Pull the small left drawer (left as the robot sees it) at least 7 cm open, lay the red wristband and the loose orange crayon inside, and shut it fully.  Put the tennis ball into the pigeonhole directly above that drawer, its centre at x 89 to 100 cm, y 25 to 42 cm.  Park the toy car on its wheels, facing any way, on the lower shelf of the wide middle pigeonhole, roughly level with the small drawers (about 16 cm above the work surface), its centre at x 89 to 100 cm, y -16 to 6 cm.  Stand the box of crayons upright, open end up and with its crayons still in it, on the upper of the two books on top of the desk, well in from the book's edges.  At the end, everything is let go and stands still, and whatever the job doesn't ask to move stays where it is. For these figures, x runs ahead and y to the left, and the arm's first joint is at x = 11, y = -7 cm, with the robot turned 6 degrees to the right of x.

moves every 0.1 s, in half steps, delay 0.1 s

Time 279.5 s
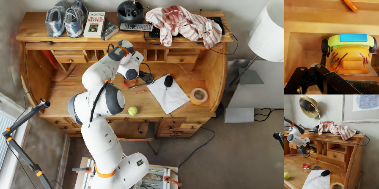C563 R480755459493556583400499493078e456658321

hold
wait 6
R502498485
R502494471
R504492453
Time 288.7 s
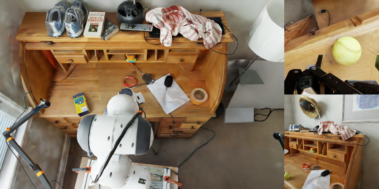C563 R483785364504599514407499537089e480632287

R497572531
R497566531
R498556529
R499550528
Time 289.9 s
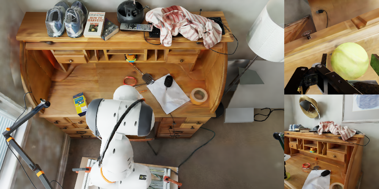C563 R483796367503599514407497538072e482639302

R501510506502500501460
R500506500500500500460
R499506497498498499460
R498506496498498499460
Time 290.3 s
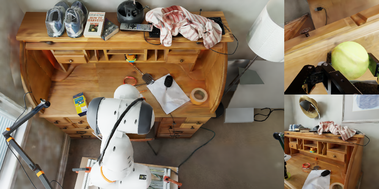C563 R483797369502599515408496538063e482640303

R499506494
R499506494
R499506494
R499506494
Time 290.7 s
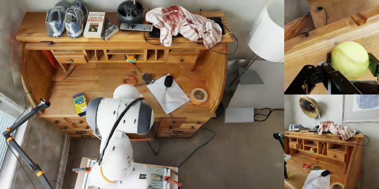C563 R483797369503599515407497538063e481640303

R497494501
R496480507
R486462519503498499490
R475444529504496498490
R457424539509492494490
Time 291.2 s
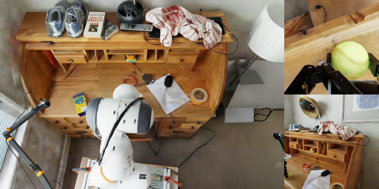C563 R482796371502599517407496537063e481639303

R440406547513490491490
R428406547515488488490
R427410541515488488490
R433420538515490488490
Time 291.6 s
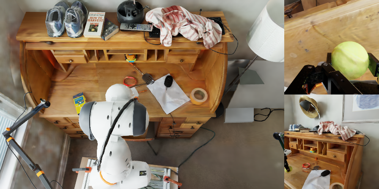C563 R473787380504597524405496530063e476637299

R459438524511494490490
R462442526511494490490
R459442531512494489490
R449436539515492488490
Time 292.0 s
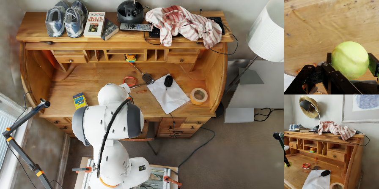C563 R463781385505595531403498524063e473636296

R459442531511494490490e505486470
R458440533514494490490e505486470
R456436536516494489490
R452430543519494488490
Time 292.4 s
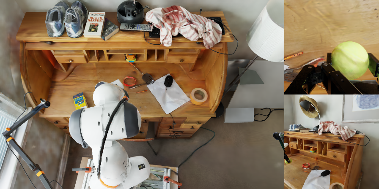C563 R454776391507592538402499519063e471636295

R462438535515496491490
R445426546522494488490
R431414558529492488490
R414400573539490487490
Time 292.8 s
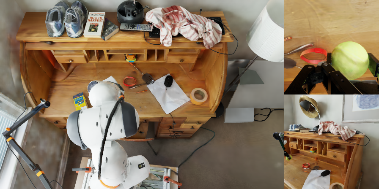C563 R446770397508589546401501514063e469636295

R406390585545490485490
R405384591550490489490
R404384593551492490490
R413398585549492493490
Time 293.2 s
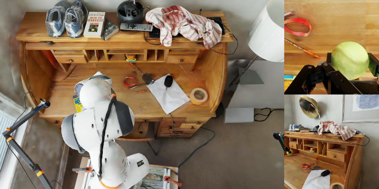C563 R432757408508577563400505507063e465636294

R419414577544494494490
R426428569540494497490
R449448551527498498490
R444452548528496501490
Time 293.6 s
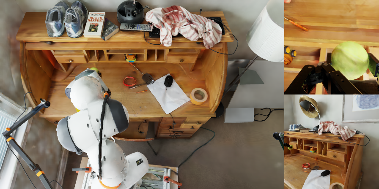C563 R420747418506562578400507503063e461637295

R439450549531494500490
R428444551535492501490
R415446553537490505490
R407450550538488507490
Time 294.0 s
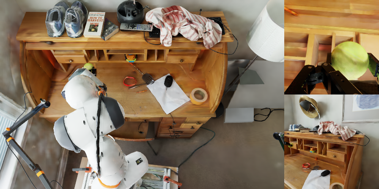C563 R412743424503552586400506499063e458639297

R407454550538488507490
R407458550535486508490
R407458550535486508490
R413460549532488509490
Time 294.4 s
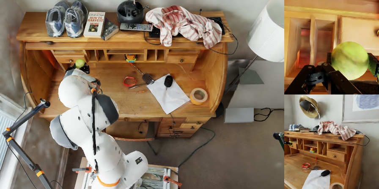C563 R399740430495537593400504492063e453642300

R438464539525492506490
R447464535522494507490
R454462535520496506490
R457460534520496506490e502516523
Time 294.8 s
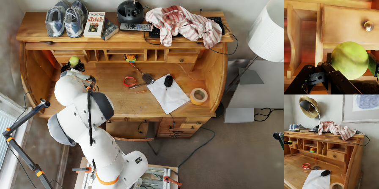C563 R390739434489527596401503487063e448646304

R459462531517496506490e505514522
R470466526515496507490
R481466526511498505490
R487464525511500505490
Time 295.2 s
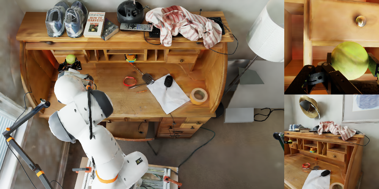C563 R384739437485522597401503484063e447649307

R487462525511500505490
R485462524511500505490
R485464524510500504490
R488466523510500504490e518504516
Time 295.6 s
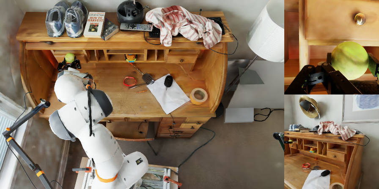C563 R382738440484519597401502483063e447651309

R493466519510502504490e519502514
R498468515508502503490
R501466513506502502490
R499464509507502500490
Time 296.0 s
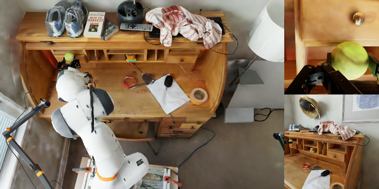C563 R381738441484518597401501483063e447652311

R498462506507502500490
R498462506507502500490
R500468504
R503476502
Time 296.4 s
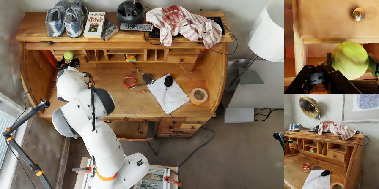C563 R380736442484516597401501484063e448652311

R506484499
R506490494
R504494493
R504498493
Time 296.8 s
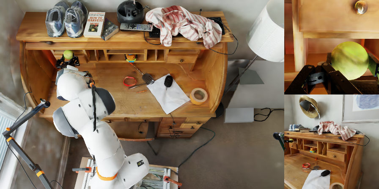C563 R381734443484515598401501484063e449652311

R504502493
R504504493
R504504493
R503502495
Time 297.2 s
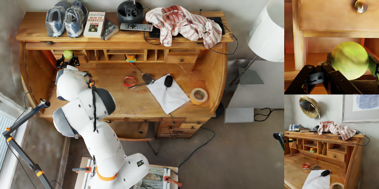C563 R381734443484515598401501484063e449651311

R502500497
hold
hold
hold
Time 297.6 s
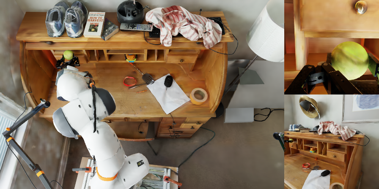C563 R381734442484515598401502484063e449651311

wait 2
R498502515
R494502529
R491502551
R488502572
R483510591
R479520598
R479524582e495564561
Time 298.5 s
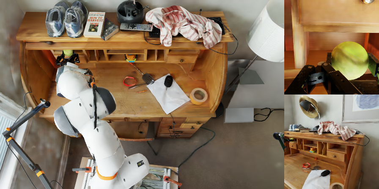C563 R381731448485514598401501485063e449653313

R479516582e496566559
R480508580
R478506576
R479506560
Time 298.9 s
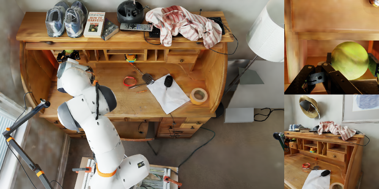C563 R380733456486515598401501485063e448659319

R479506553
R479508548
R481508545
R483508546
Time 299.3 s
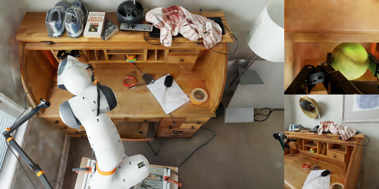C563 R379733461486514598401501486063e448663322

R484510540
R484510540
R484512540
R485512535
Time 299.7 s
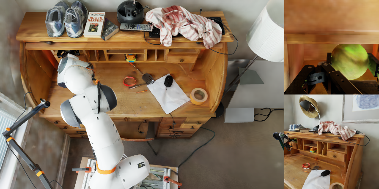C563 R379733464486514598401501486063e447666323

R486512529
R487512525
R487512520
R488512519
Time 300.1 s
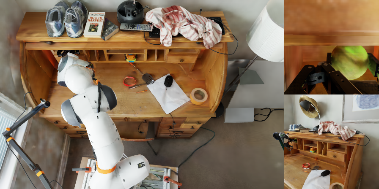C563 R378733466486514598401501486063e447668325

R489512517
R492510516
R496506514498498499516
R496502510500498500516
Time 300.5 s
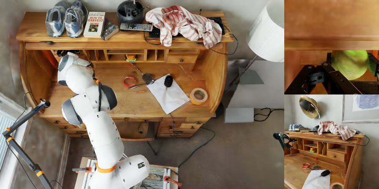C563 R377735467485515598401502484063e447669326

R498502503500500500516
R498502499500500500510
hold
R499498497
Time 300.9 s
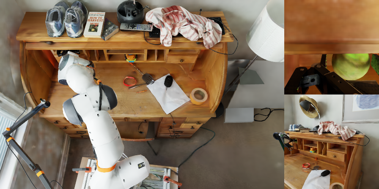C563 R377735469484515598401501484079e447671327

R501496498
R502496497
R502498497
R502498497
R502498497
R502498497
R502498497
R502498497
R502498497
R502498497
R502498497
R502498497
R502498497
R502498497
R503498483
R506498471
R508496453
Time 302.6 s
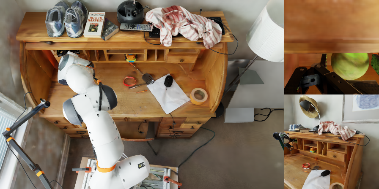C563 R377735468484516597401502484079e447670326

R510492443
R512490432500500504500
R514492421496500507500
R516494418491502511466
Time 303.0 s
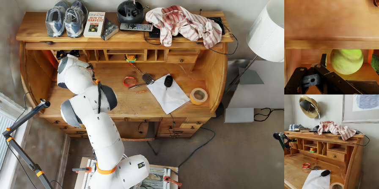C563 R378736461484518597401502483079e448664323

R517498416487502513466
R516506422479502518469
R514514429473502521478
R513522437466502524488
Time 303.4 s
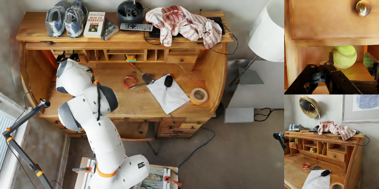C563 R379737450483525595401496484052e450657317

R511528448462502526500e541478495
R509534456459502528500e541490507
R506540464458502530500
R502540471460502527500
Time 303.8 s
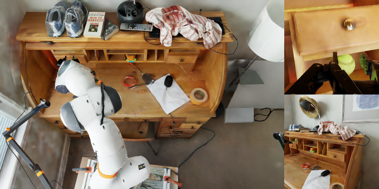C563 R380741441480541589403480487044e454653315

R495536478465502523500
R491526485472502518500
R488524490479500515500
R487522494483500513500
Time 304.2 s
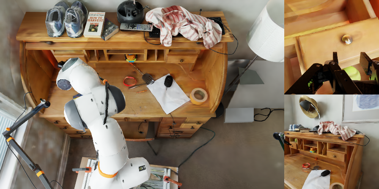C563 R381745437476554581405468493044e457653316

R488524497483500513500
R490524501485500509500
R491526504486500508500
R491526504486500508500
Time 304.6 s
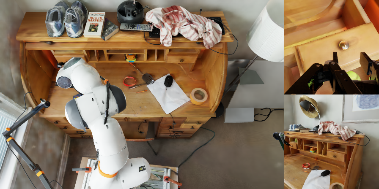C563 R379747435474559576407463497044e458653317

R491526504487500509500
R493522507491500506500
R496520510495500504500
R497516512
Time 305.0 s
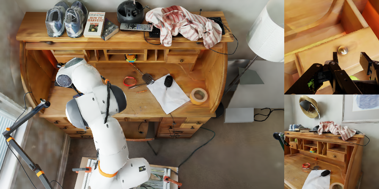C563 R378748433472562574408460499044e458653318

R497514512
R497514512
R497514512
R497512512
R495508511
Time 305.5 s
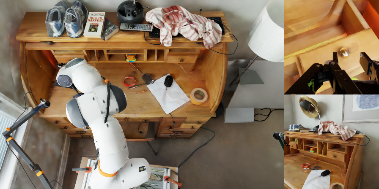C563 R379749433473563573408460500044e458654318

R494502510
R493498507
R495496504
R496496502
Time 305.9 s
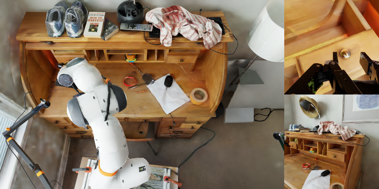C563 R378750435472563573409459500044e458655319

hold
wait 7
R499508509
R497512517497500501500
R491522532
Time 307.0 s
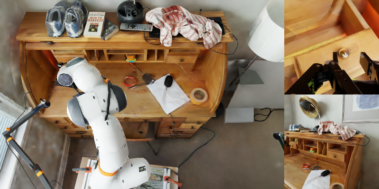C563 R378750435471563573409459500044e458656320

R489528547
R489530552
R488532554499498502500
R488526545
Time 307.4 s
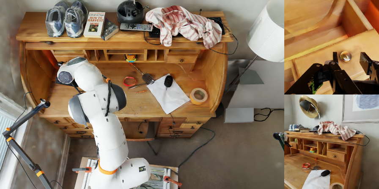C563 R377753440472564572409459501044e457660323

R488520537
R491510525501498503489
R495502516501498503489
R498498511502498501487
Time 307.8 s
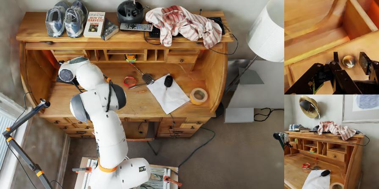C563 R375757444471564571409459500037e456665327

R500496507
R500498507502500501493
R501500506
R500500504502500501494
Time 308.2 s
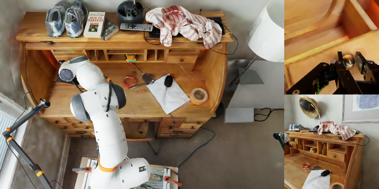C563 R375756445471564571409458500027e456666327

R501502503
R501502503500500500475
R499500502500500500477
R499500502500500500477
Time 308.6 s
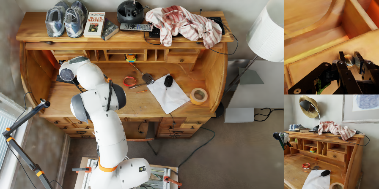C563 R375756445471564571409458500023e456666327

R499500502500500500477
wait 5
R500500486
R499500471
R500500443
R502500418
R500500391
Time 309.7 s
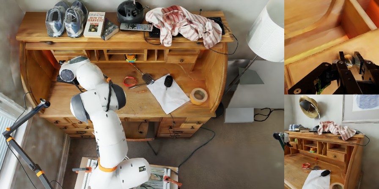C563 R375756444470563572410457499023e456665326

R501500371
R500500387
R501500385
R501500390
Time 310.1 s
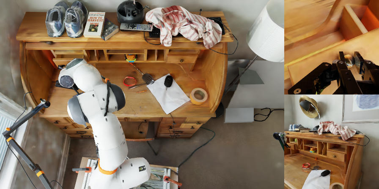C563 R375756434469563572410457499023e456659322

R502500395
R502500400e523448456
R501500408e524454461
R502500418
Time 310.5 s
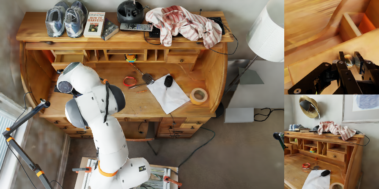C563 R375756426470563571410457499023e457654318

R502500426
R502500433
R503500436
R502500437
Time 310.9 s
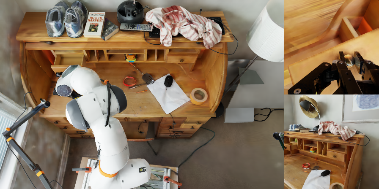C563 R375756421470563571410457500023e459652316

R502500437e525474478
R501500442e528476482
R501500449
R501500453
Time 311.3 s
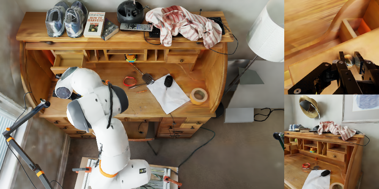C563 R375756418470563572410457501023e460651316

R501500453
R501500453
R501500453
R501500453
R501500453499496497521
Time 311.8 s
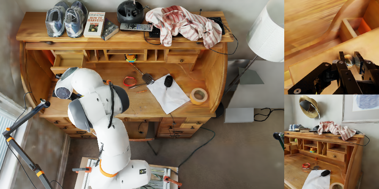C563 R375756418471563572410457501023e461651316

R501500453499496497521
R501500453499496497521
R506496461502498497513
R516492475502500497505
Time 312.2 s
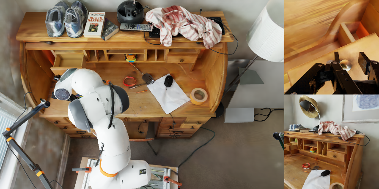C563 R373757415469564571410457500042e461651315

R521492485
R517494492
R509496496
hold
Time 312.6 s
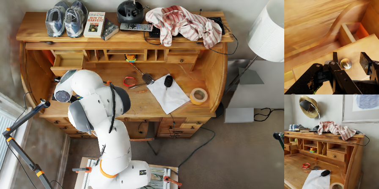C563 R375756412470564571409458499044e463648313

R496502502
R495504504
R495504504
R495504504
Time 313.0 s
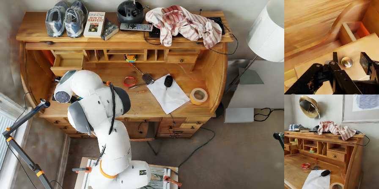C563 R376756412471563572409458500044e463648313

R495504504
R495504504
R495504504
R495504504
R495504504
R495504504
R495504504
R495504504
R496502502
R496500502
hold
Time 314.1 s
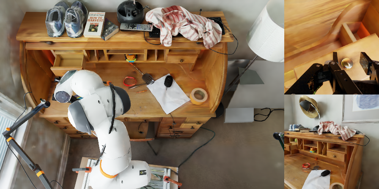C563 R375756412470563571409458500044e463648313

hold
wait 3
R511498490501502498500
R522494481499504497500
R542496474499510494484
